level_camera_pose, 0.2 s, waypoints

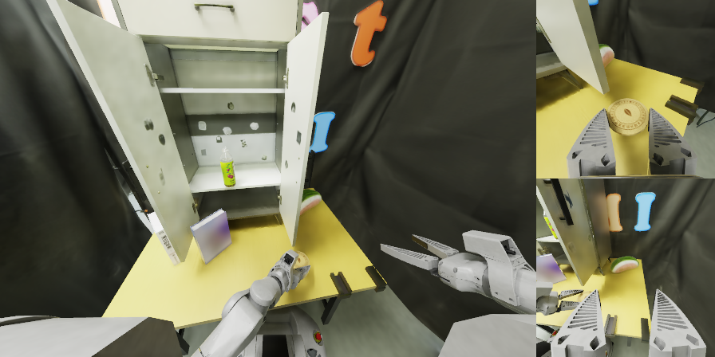R 423 422 310, -22 49 84, 97 -1 26, 119. L 137 677 405, 49 56 67, 79 4 -61, 93. Base. Camera 765, 0 51 86, 100 0 0
R606606327478549584597499526119 L534669351549556567579504439093 B500500500

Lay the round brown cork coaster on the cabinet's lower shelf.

R606606328478549584597499526119 L529667352544559568581507441089
